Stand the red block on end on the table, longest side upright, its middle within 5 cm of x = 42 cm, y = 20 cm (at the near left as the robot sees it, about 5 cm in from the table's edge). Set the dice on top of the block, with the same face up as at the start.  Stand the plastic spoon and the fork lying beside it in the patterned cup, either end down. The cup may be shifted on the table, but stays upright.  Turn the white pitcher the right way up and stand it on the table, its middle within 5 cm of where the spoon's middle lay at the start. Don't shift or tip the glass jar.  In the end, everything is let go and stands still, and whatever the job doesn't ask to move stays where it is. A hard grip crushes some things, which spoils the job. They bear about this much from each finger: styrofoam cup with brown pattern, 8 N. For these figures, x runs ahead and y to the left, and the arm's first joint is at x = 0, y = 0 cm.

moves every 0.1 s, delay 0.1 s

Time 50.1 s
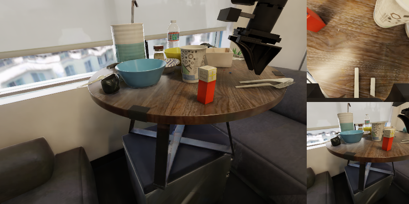C528 R570532354475597505512499599041

R498500499
hold
hold
hold
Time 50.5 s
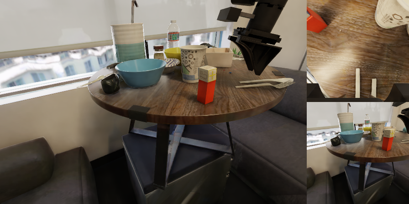C528 R570532353474597504512500599041

hold
R499503500
R498506501
R497509501
R496511501
R495512501
R495510502
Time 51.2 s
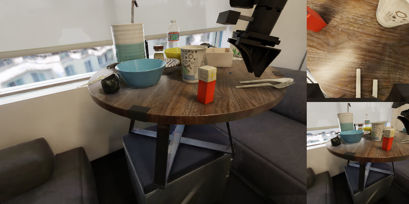C528 R570533353475597502512501599041

R495511503
R496513502
R496515501
R496515500
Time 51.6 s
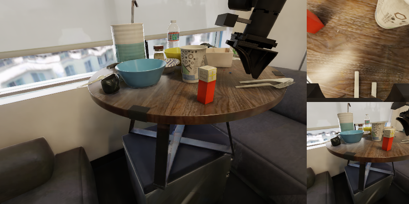C528 R569535354475597503512500599041

R497516499
R497515498
R497515498
R497515498
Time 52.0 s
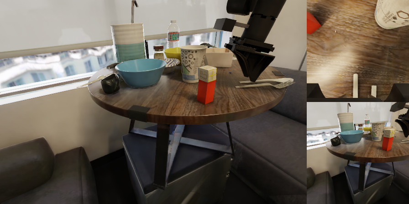C528 R569537355474597503512500599041

R498516498
R498517497
R498517497
R498517498
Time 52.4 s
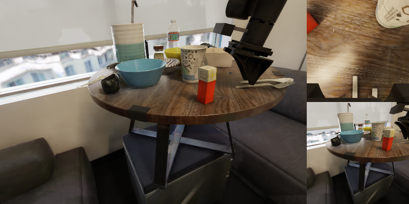C528 R569540355475597503512500599041

R498514498
R498514498
R498514497
R498516497
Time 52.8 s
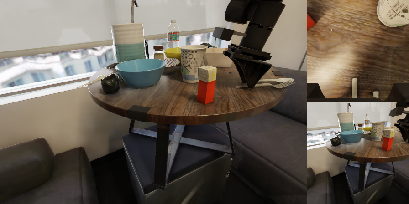C528 R569542355474597503512500599041

R498517497
R500500500
hold
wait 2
R499501499500500500460
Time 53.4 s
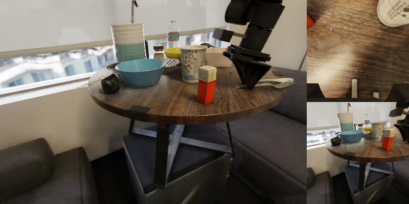C528 R569543355474597504512500599041

R499501500500500500460
R500501500500500500473
R500501500500500500492
R500501500500500500493
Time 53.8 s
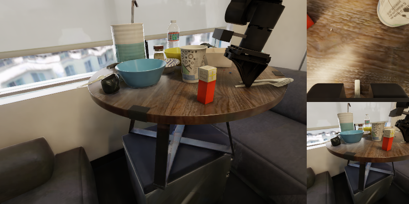C528 R569543355474597503512500599008

R500501500500500500493
R498490503502500502493
R495479505504500503493
R493467507506500506493
R491455508507501508493
R487443507507501512493
R483435506507501516493
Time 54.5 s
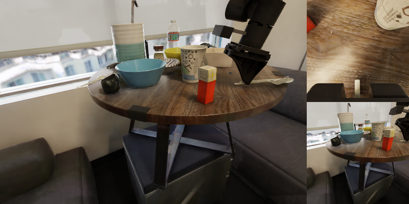C528 R567540356472596505512498599008

R478433505506502520493
R476435503505503523493
R474437504504503525493
R473437507505503526493
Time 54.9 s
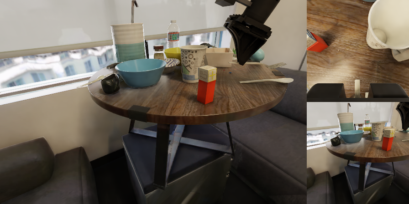C528 R561525357456589510513495599008

R470434514506503528493
R468431518508503530493
R466429520509503531493
R466428521510503531493
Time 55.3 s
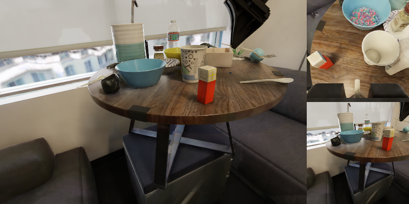C528 R553514359438578512516498599008

R466427521510502531493
R466426522510502531493
R467432523509502531493
R468437523509502530493
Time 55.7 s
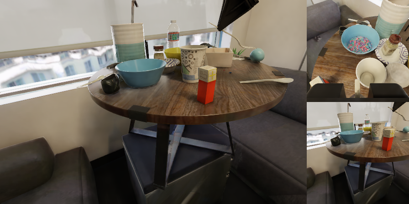C528 R543502364422560516519498598008

R467448523508503529493
R467459523506503528493
R469469522505503527493
R473480519504502524493
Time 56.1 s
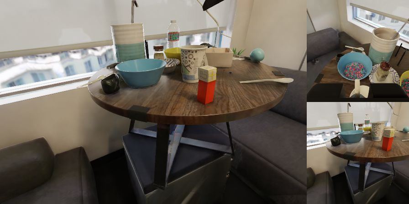C528 R533489371409536522522497598008

R478489515502502520493
R482489511502501517493
R485486509503501515493
R487485507504501514493
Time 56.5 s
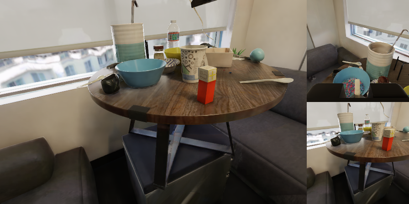C528 R526487376405520524525499597008

R490488505503501512493
R493494503502501509493
R493496503501501508493
R493498503501501507493
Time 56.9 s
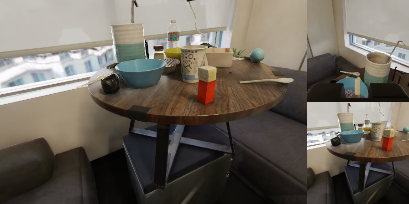C528 R523483379404508526526498597008

R492498503501501507493
R494500501500501505493
R496501500500500504493
R498502499
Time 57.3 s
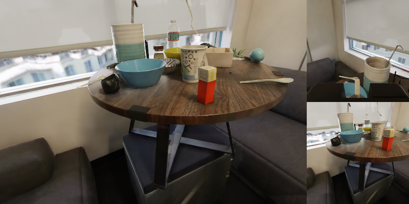C528 R521482380404503526526498596008

R498503498
R499505498
R499506497
R499506498
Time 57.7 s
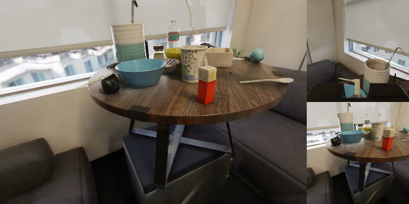C528 R521481380404501526526497596008

R499504499
R498501499
hold
hold
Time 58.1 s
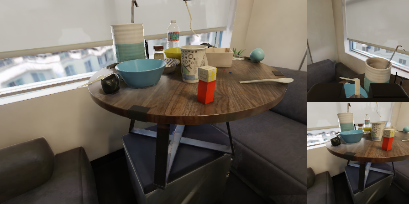C528 R521483380403501526526499597008

hold
hold
R501507501
R501514501499501499493
R501527501
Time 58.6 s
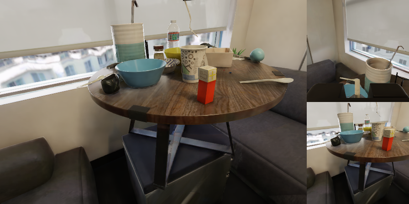C528 R521484379403501526526499597008

R501537501
R500543502
R500541503
R499523503
